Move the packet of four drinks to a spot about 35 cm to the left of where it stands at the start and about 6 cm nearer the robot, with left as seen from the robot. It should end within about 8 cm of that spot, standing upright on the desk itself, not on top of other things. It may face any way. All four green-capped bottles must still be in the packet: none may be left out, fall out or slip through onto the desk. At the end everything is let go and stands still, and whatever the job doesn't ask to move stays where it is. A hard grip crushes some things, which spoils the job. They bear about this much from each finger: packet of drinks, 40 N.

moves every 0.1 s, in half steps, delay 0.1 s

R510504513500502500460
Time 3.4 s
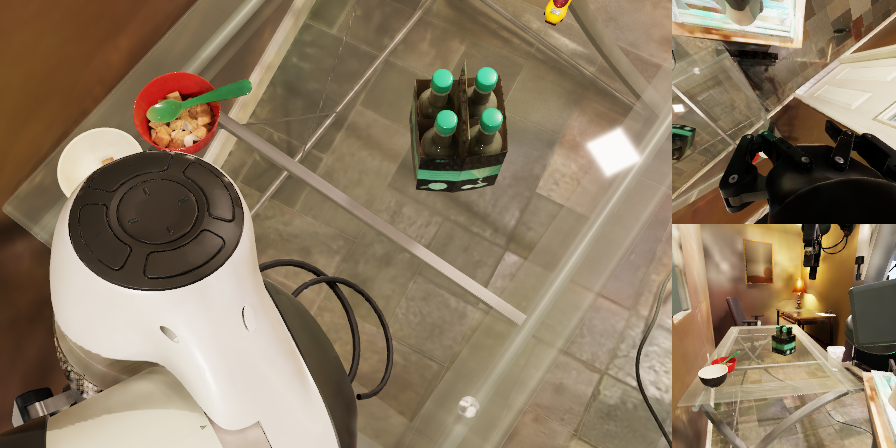C569 R459664276476597490414475456088e540609181

R520510525500502500460
R546520559500504497460
R569532590501506496460
R592542620503510491460
R605550639503512491462
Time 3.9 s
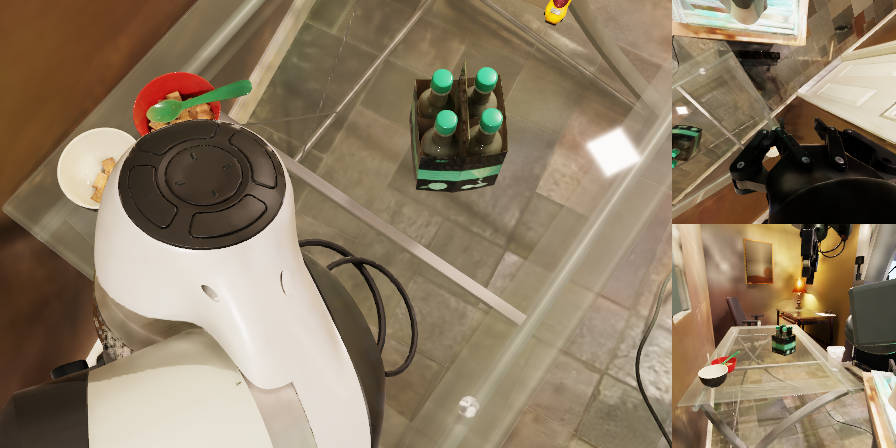C569 R465667283477597491412475459051e538607183

R610550648503514489471
R611548653503514489481
R611544655503514486490
R611544658503514486500
R610544660501514484500
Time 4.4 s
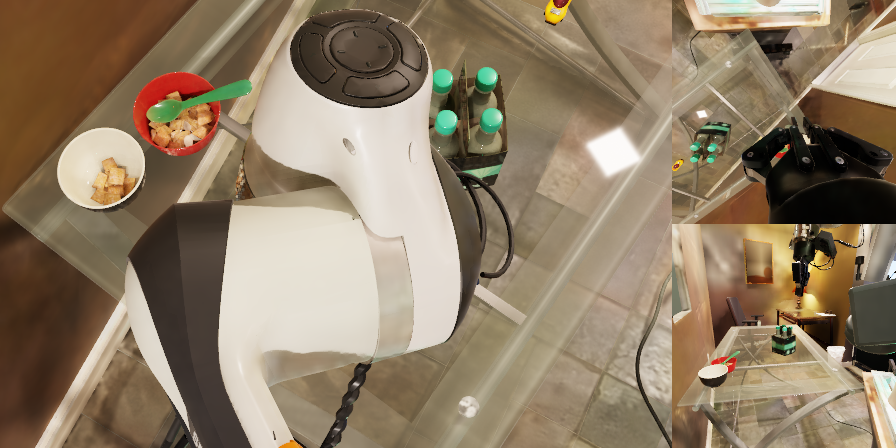C569 R486677308481598495407481469018e532603196

R611544661501514484500
R613546663501516484500
R614548661501516484500
R614552661501514484500
R615556660501514484500
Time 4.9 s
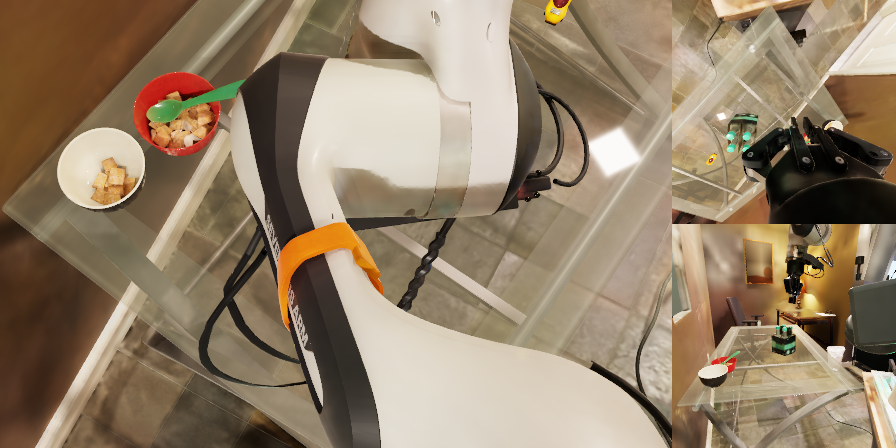C569 R506687334488599498403488481018e525600217

R614562661501514484500
R611570658501514484500
R603576653501514487500
R595582649501512490500
R581576629501508493500
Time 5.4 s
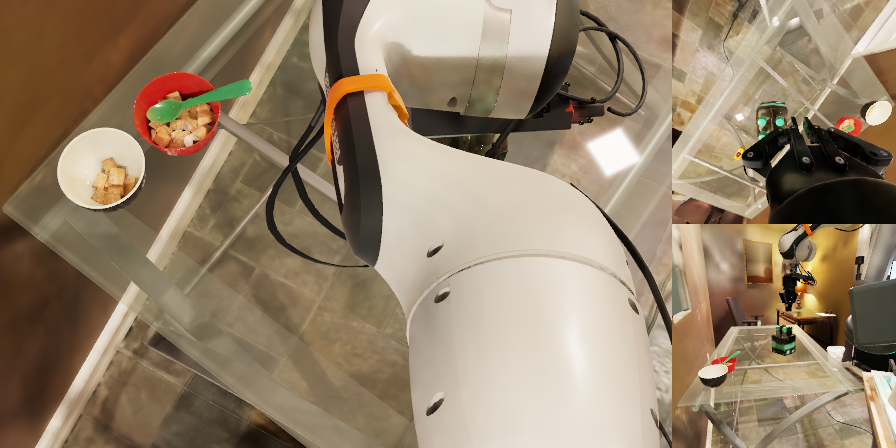C569 R527701359497600499400497493018e519605241

R569570615501504493500
R551550588
R535534570
R519512549
R510498532
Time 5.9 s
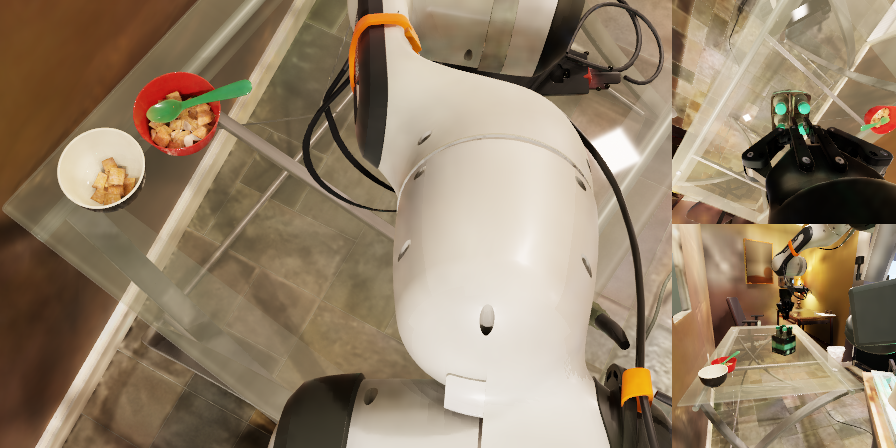C569 R537714373501600498400501497018e517615259

R506490523
R503488517
R503488514
R503490511
R504494510
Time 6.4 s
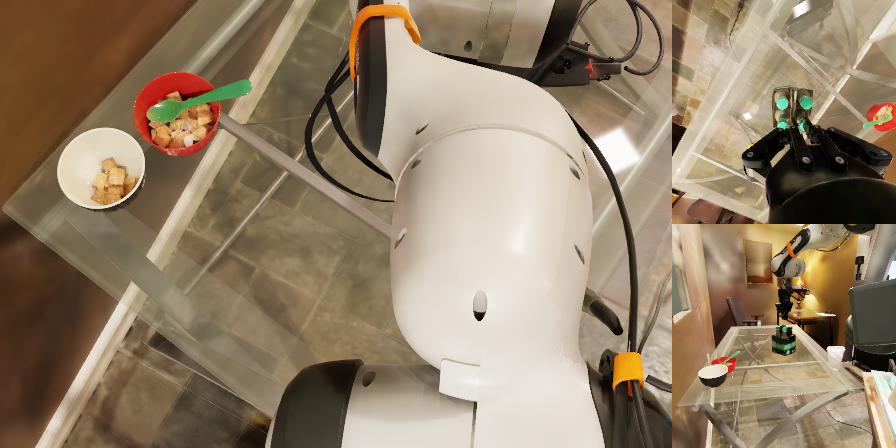C569 R538713376501600500400501496018e517616261

R504498504
hold
hold
hold
R497498497
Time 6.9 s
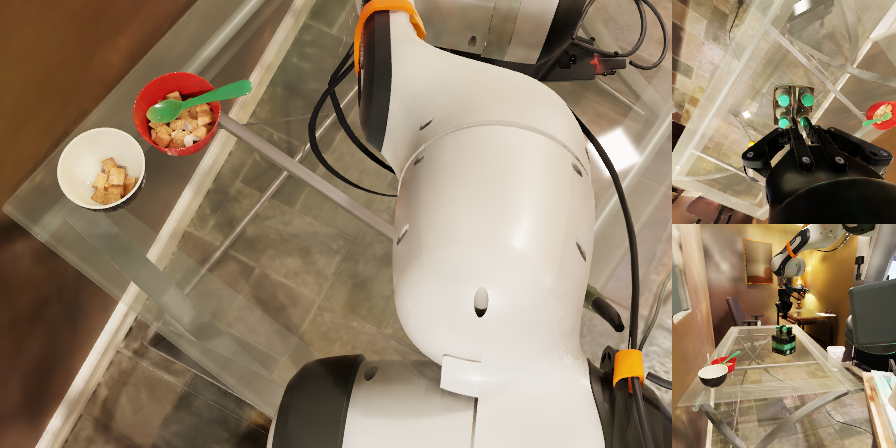C569 R539713377500600500400500495018e517617262

R497498497
hold
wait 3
R500514500
R500528503
R500556503
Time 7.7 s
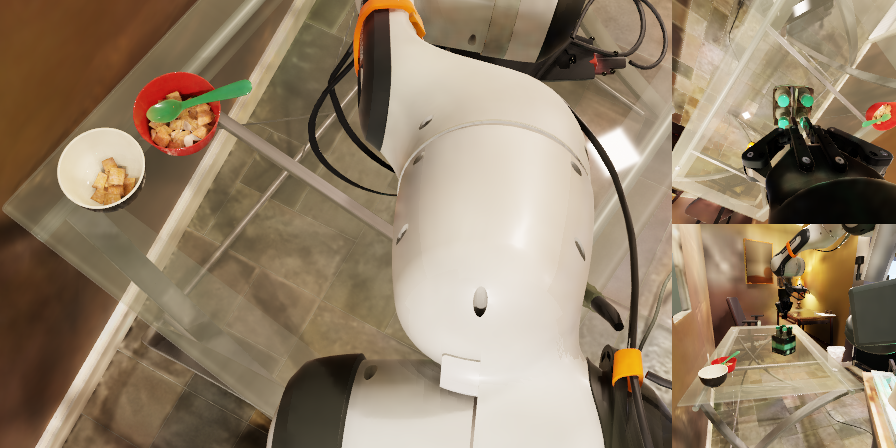C569 R538714377500600499400500496018e517617262

R500578506501498501500
R502582507
R503578506
R504564504
R501554504
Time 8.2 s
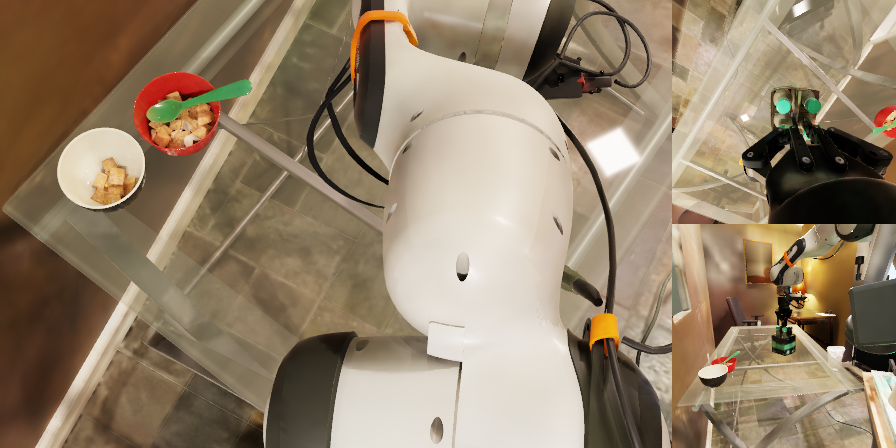C569 R538726377500600497400500495018e516621267

R500542503
R499534501
R499524501
R499518501
R499512501506500500483
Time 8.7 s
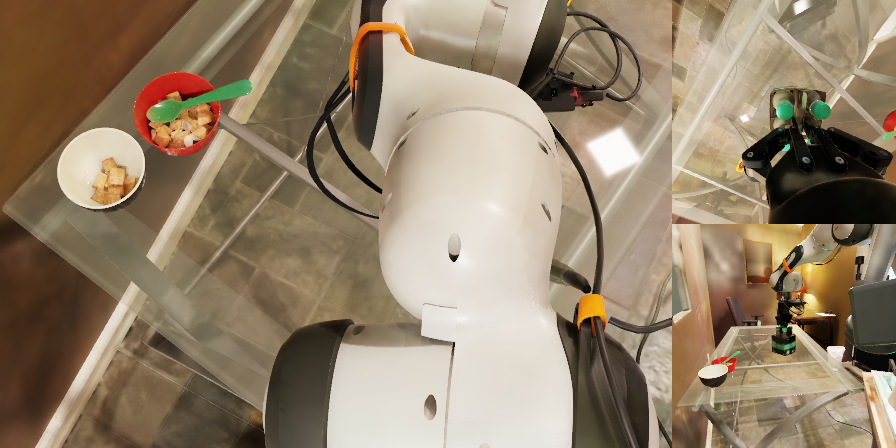C569 R539732378500600497400500495018e516623269

R499508501506500500483
R497506500506500500486
R499506499506500500495
R500506500
R500506500
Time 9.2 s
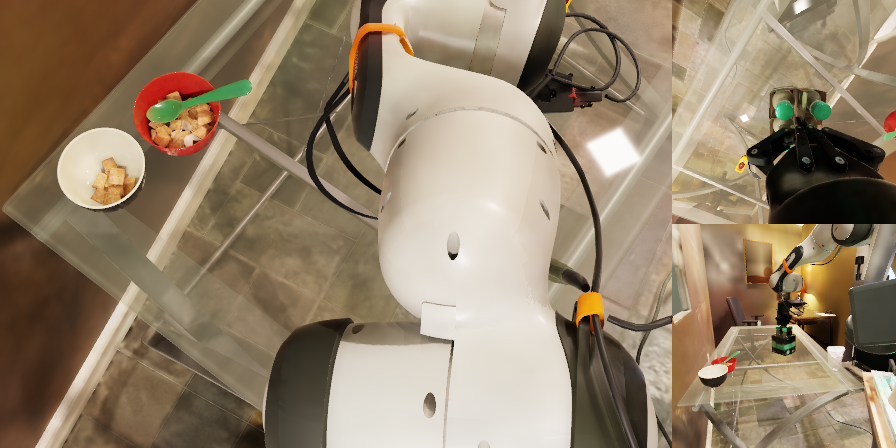C569 R538733378500600498400500495002e516623269

R500506500
R500506500
R500506500
R500506500
R500506500
R500498500
R500492500
R500474500
R500456500
R500438500
R499418499
R499410499
R500408497
R501418496
R503432497
R504444499
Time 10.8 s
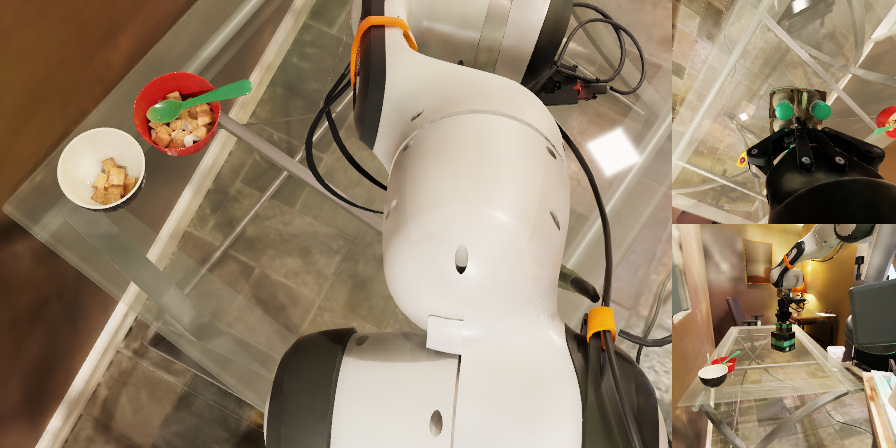C569 R538727378499600499400499495002e516621267

R504450499
R504452499
R506452500
R503454500
R501464499
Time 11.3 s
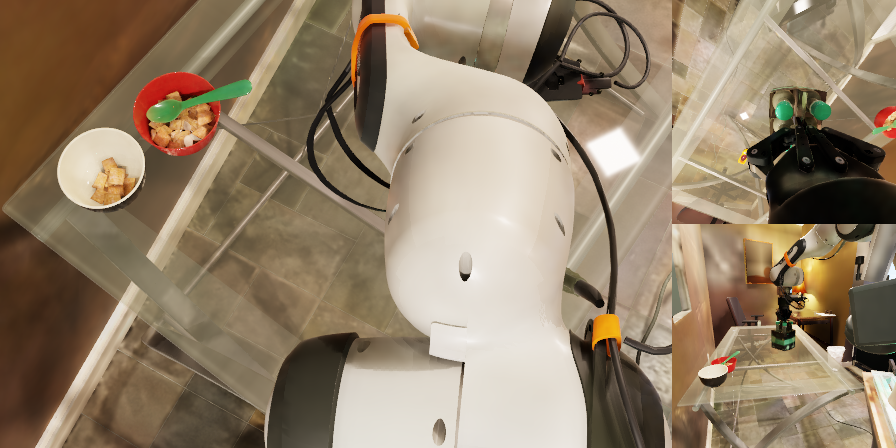C569 R538724378500600499400500494002e516620266

R500480500
R500496500
R500508500
R500512500
R500512500
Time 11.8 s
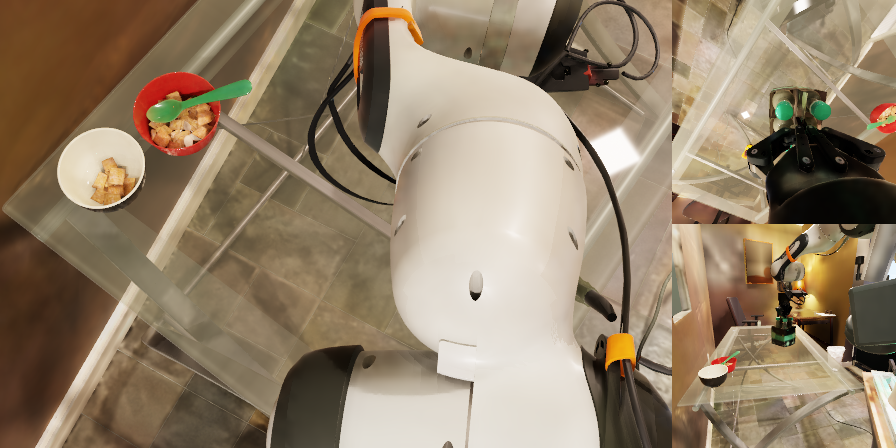C569 R538719377500600500400500495002e517618264

R500512503
R500510503
R501506504
R501502504
R501500504
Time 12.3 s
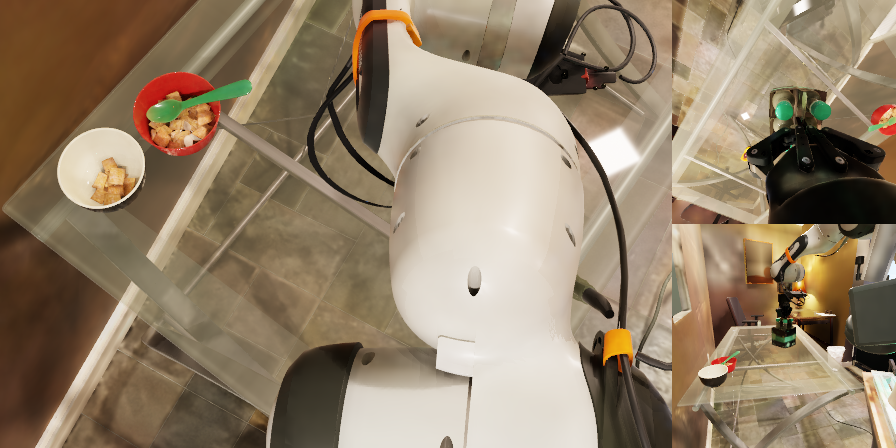C569 R538721377500600499400500495002e517618264

R500498506
R500498506
R490498499
R479498493
R452496475
R430494457
R396492432
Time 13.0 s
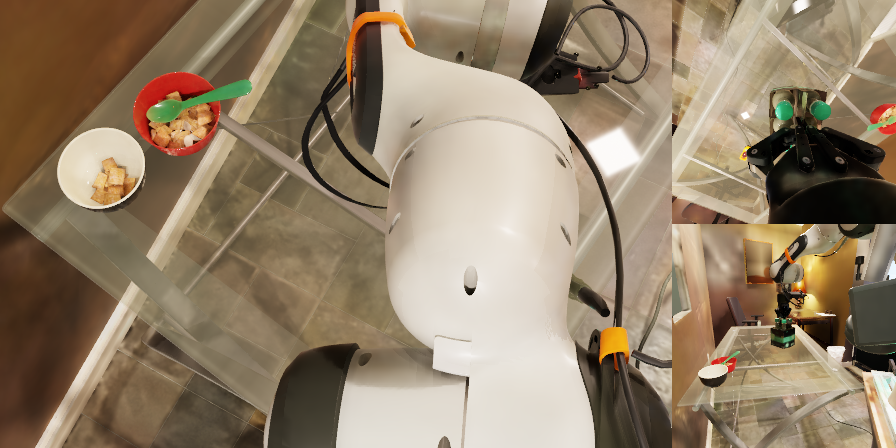C569 R536721377500600500400500495002e516618263

R373488410
R354484389
R348484375
R351486366
R357488363
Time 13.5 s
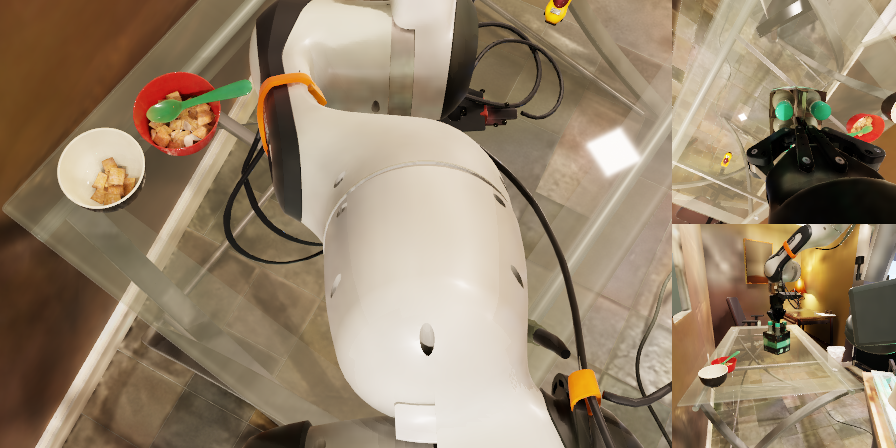C569 R511721365501600499400501495002e512611253

R364490362
R367490362
R372492362
R375492362
R394508374
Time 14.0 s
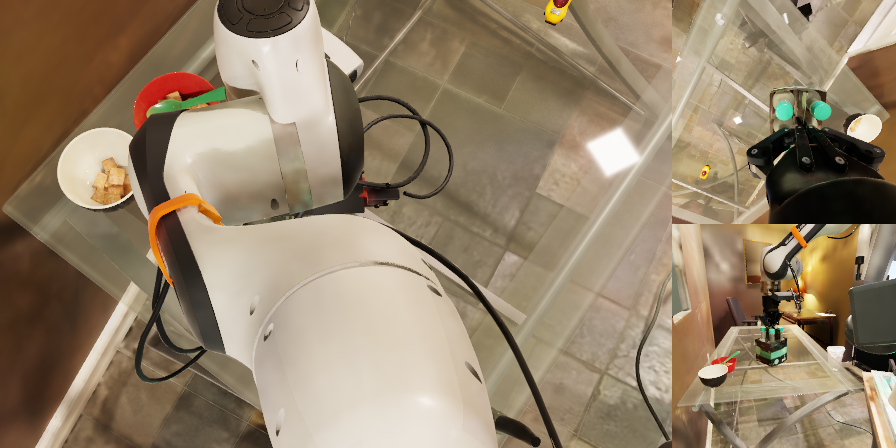C569 R483721344501600499400501495002e511605239

R409524387
R442544416
R468560441
R494556466
R504550482
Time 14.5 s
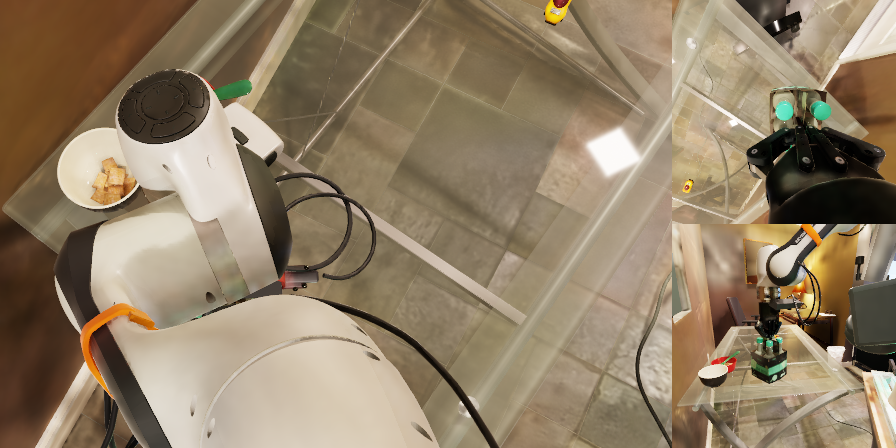C569 R467727328500600500400500494002e510603233

R506538491
R504532496
R503520497
R503512497
R504510493
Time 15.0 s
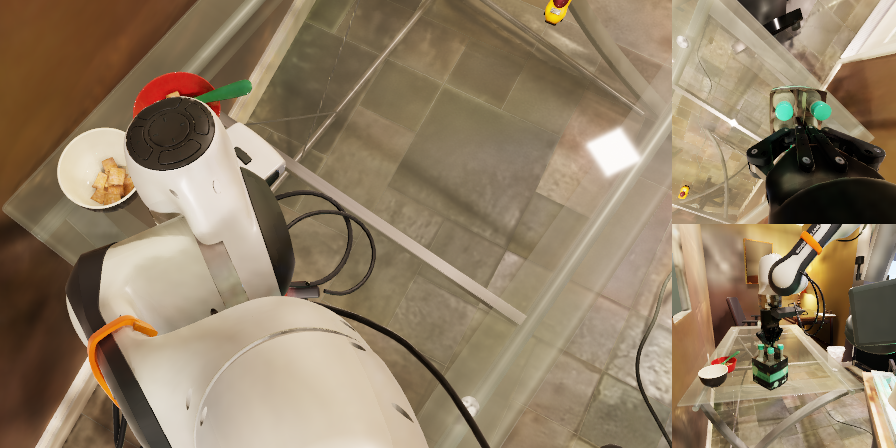C569 R467733327500600501400500495002e509603235

R504510493
R504510493
R504510493
R504510493
R503510491
R503510491497500500518
R503508491497500500518
R501508490497500500515
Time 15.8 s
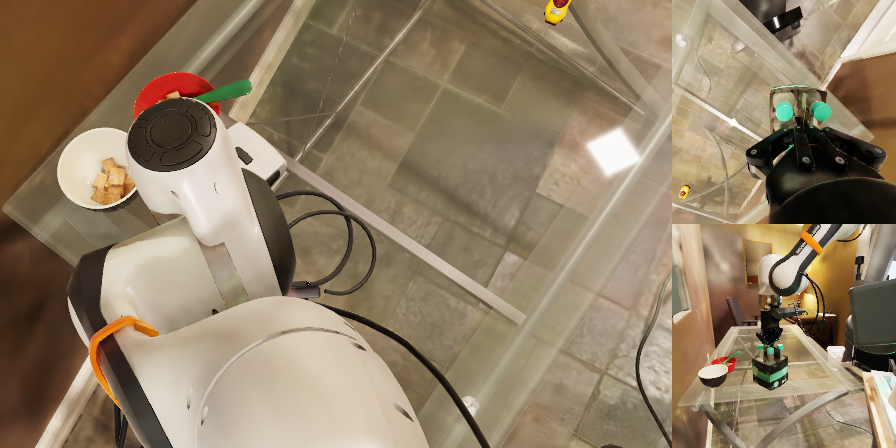C569 R467733328500600501400500495009e509603235

R500508489497500500506
R498508490
R498506493
R500504497
hold
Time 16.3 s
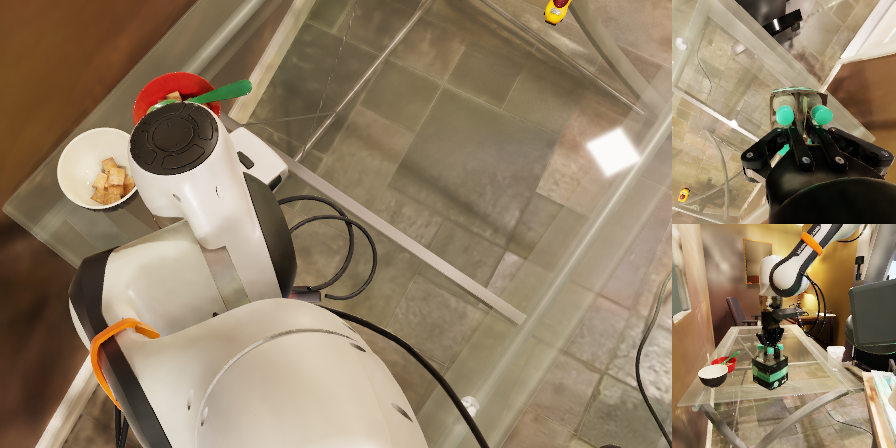C569 R467734326500600500400500495020e509603234

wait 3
R500488503
R499474501
R499442501
R500410500
R501382499499498499540
R503368497499498499540
R506386497500498497540
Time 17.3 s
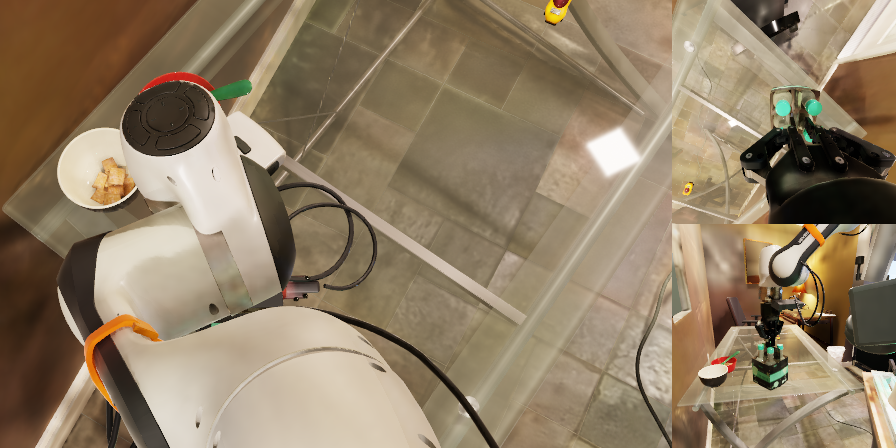C569 R466724327499600500400499495028e512602230

R507410496500498497540
R510448496499498496540
R510474496498498493537
R510490498498498493528
R508494500498500493519
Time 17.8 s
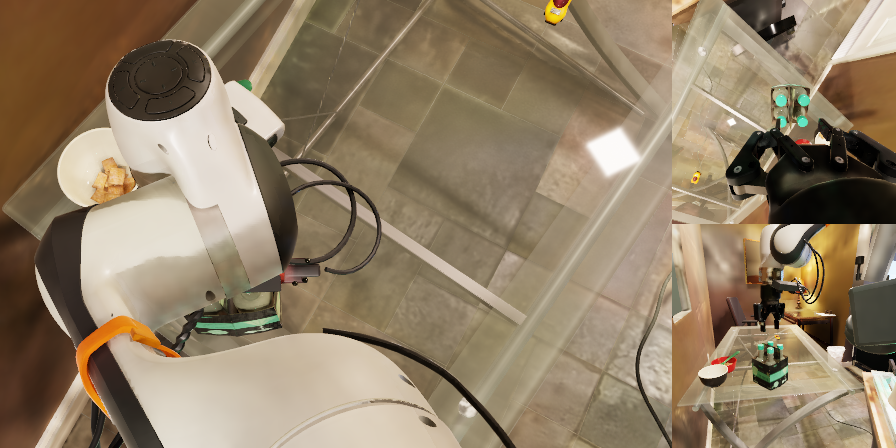C569 R466711326497600501400497495072e516601224

R510494501498500493510
R510494501498500493500
R506492503
R504494504
R500496503
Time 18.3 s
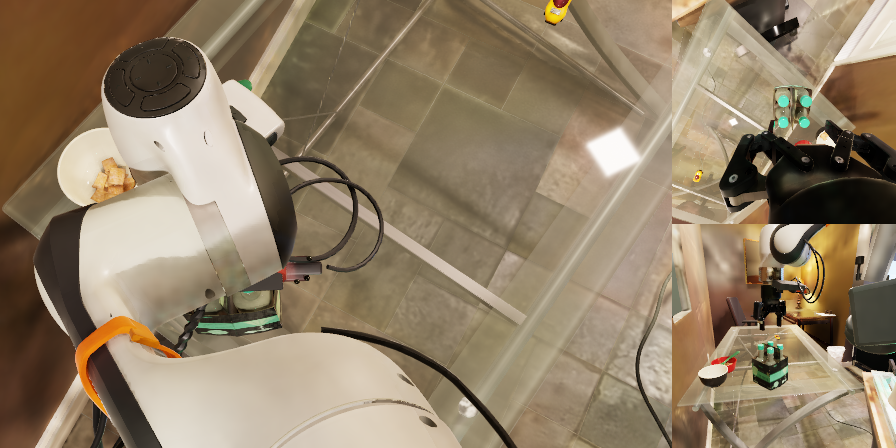C569 R467710326499600500400499494087e516601224

hold
hold
hold
hold
hold
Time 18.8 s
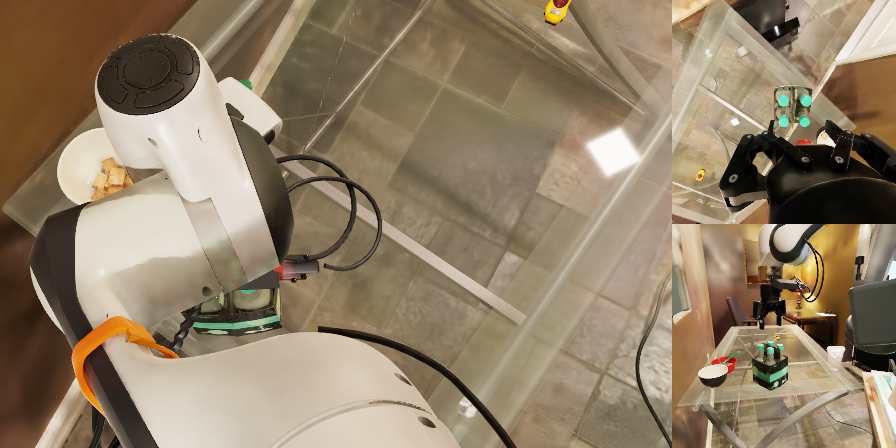C569 R467710326500600500400500495087e516601224

hold
hold
hold
hold
hold
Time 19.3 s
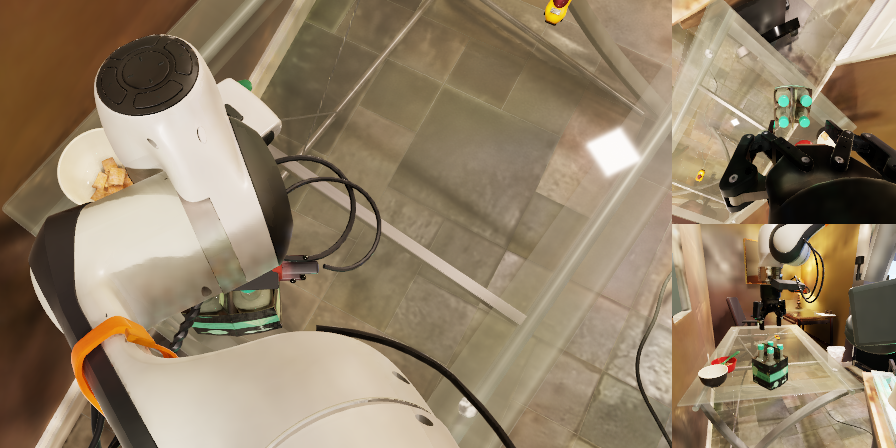C569 R467710326500600500400500495087e516601224

hold
hold
hold
hold
hold
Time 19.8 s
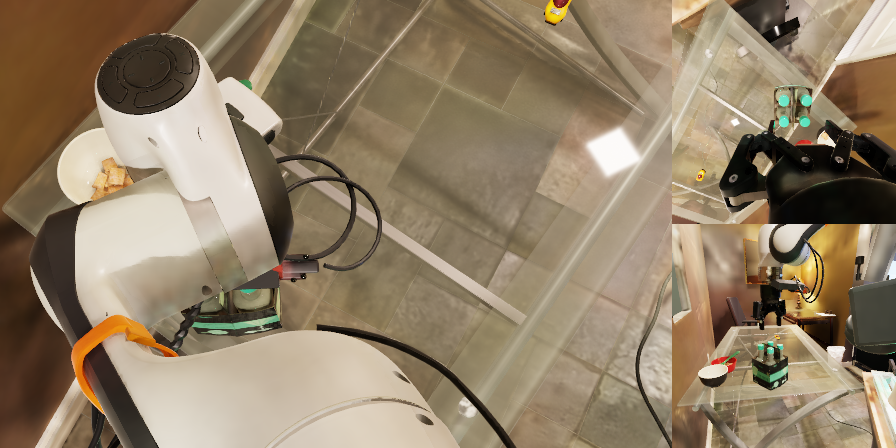C569 R467710326500600500400500495087e516601224

hold
hold
hold
hold
hold
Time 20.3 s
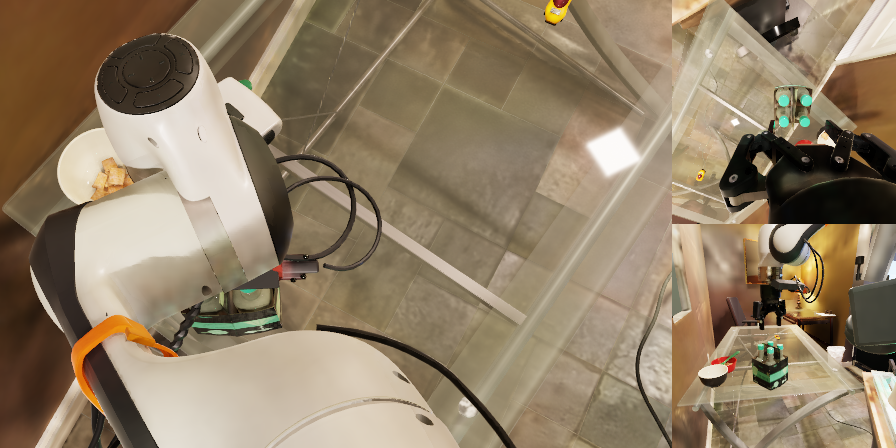C569 R467710326500600500400500495087e516601224

done
